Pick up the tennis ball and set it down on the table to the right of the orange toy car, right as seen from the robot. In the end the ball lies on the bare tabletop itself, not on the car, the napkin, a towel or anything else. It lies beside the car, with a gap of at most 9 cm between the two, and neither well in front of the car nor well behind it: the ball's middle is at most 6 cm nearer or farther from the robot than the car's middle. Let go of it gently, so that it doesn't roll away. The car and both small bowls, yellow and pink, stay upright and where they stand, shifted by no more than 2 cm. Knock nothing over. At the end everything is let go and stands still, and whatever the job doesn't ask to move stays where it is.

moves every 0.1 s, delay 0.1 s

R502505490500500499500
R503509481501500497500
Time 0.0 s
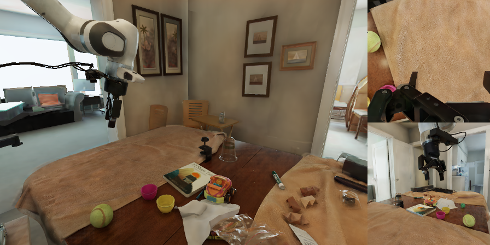C516 R429551407473596494453492588088e393446311

R506517465501501494500
R510522450502501492500
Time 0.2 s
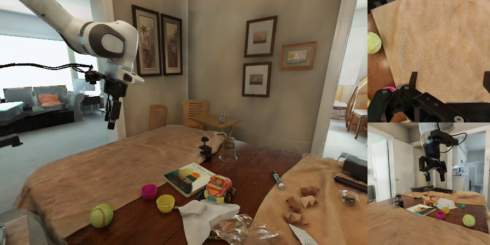C516 R429553405474596494454493588088e392446310

R512527436503500490500
R513530427503500489500
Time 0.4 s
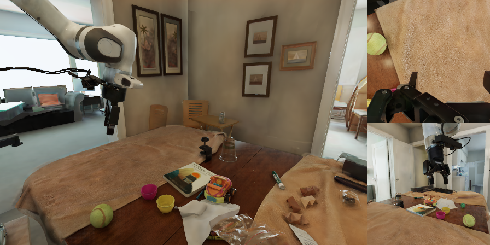C516 R430557400476597494454494589088e390446308

R513534424504500489500
R512537424504500488500
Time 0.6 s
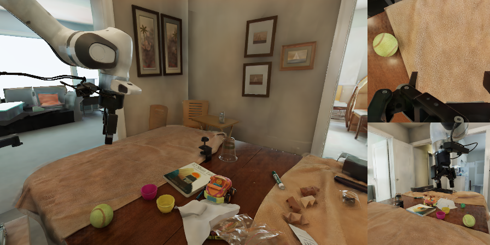C516 R432562390480598495455495589088e387445303

R511542427504499488500
R510545430503499488500
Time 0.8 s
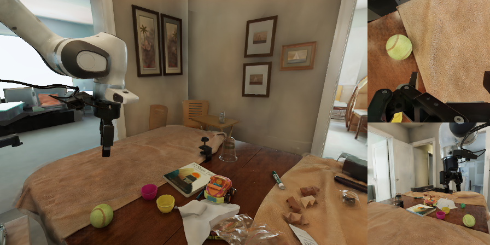C516 R434568380484599496455496589088e383445298

R509548440503499489500
R509549448503499489500
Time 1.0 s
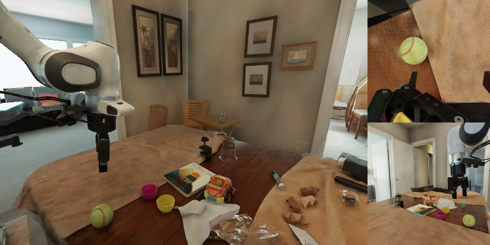C516 R435578369490599497456498590088e379446295

R508545462503499490500
R507542472502499491500
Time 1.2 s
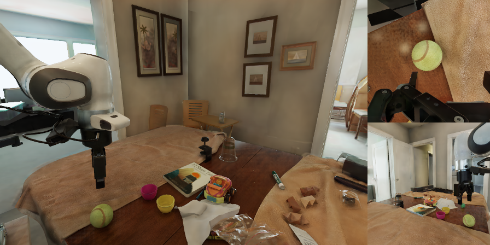C516 R436584364494600498456499590088e379446294

R506532483501499494500
R506526490500499496500
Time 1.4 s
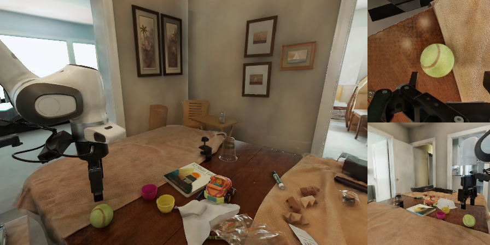C516 R436590360498600500456499590088e380446295

R506516496
R506508499
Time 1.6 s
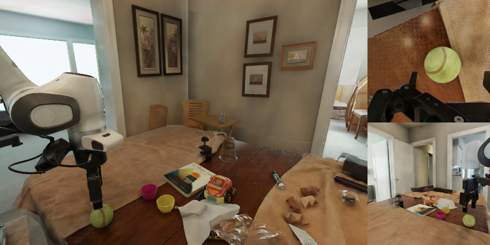C516 R436593359499600500456500590088e382445297

R505503500
R505501500
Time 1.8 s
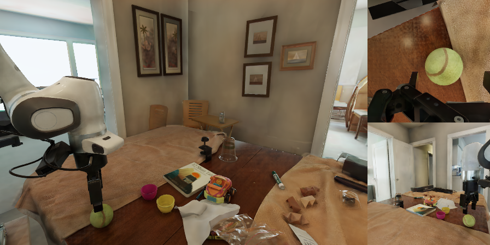C516 R436595358499600500455500590088e383445299

R506499500
R506499500
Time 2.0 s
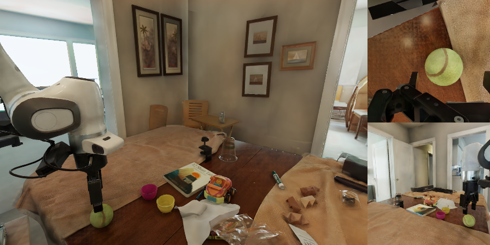C516 R436595358499600500455500589088e383445299

R505500500
R503500500
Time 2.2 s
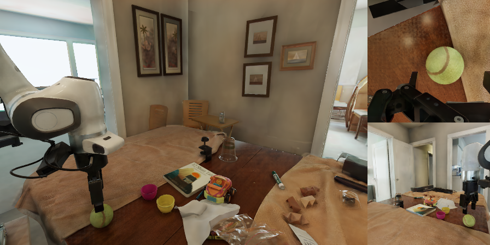C516 R437595358500600500455500589088e383445299

hold
hold
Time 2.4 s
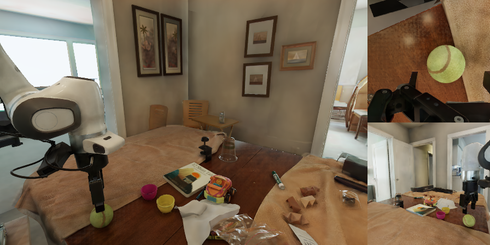C516 R437595358501600500455500589088e383445300

hold
R499513501
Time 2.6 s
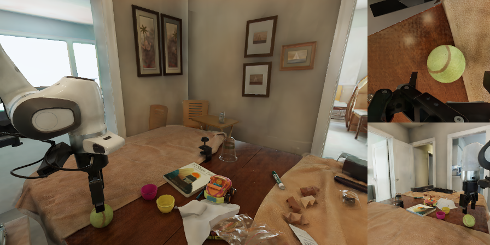C516 R437595358501600500455501589088e383445300

R499526500
R498535499
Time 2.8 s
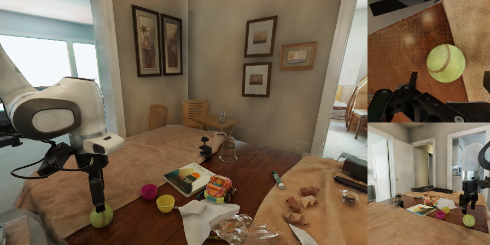C516 R438596359501600500455501589088e385445301

R497540497
R497536497
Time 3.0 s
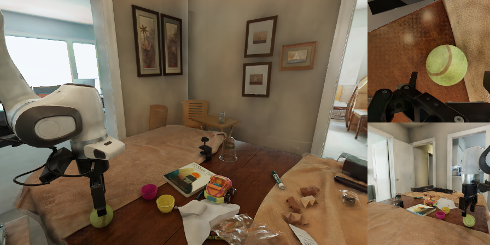C516 R438601359502600500455501589088e391446306

R497529498
R498519500
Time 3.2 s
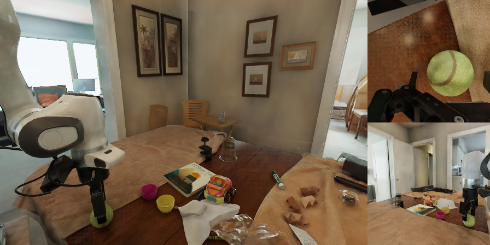C516 R437605358502600500455501589088e395446310

R500512502
R501506502
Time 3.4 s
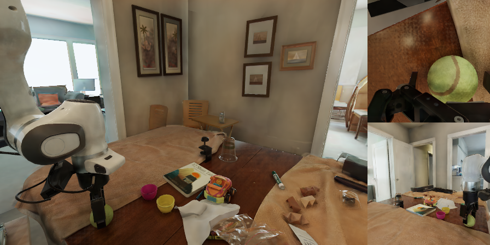C516 R437608358501600500455501589088e399447313

R501503501
hold
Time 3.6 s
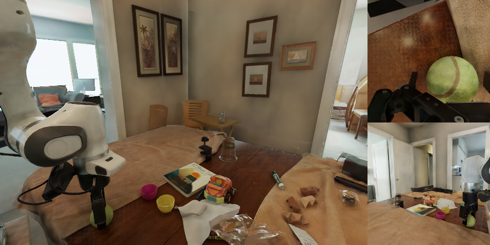C516 R437609358501600500455501589088e401448314

hold
hold
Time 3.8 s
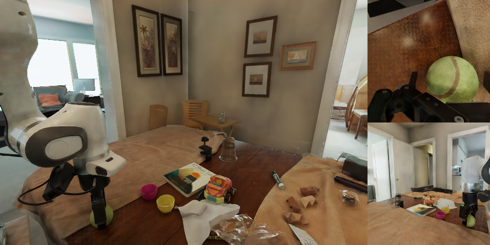C516 R437610358500600500455501589088e401448314

hold
R501499500500500500460
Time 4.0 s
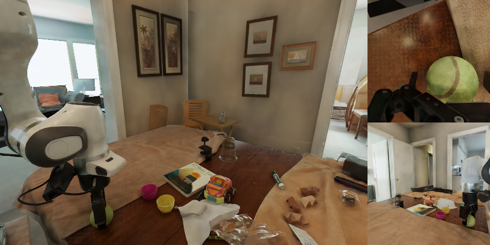C516 R437610358500600500455501589088e401448314

R501499500500500500460
R501499500500500500460
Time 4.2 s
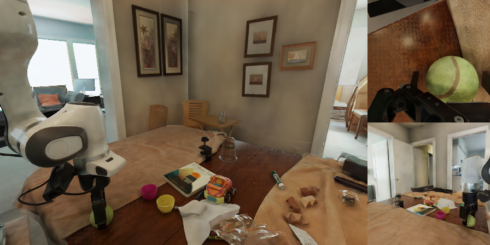C516 R437610358500600500455501589080e401448314

R500499499500500500460
R500499499500500501460
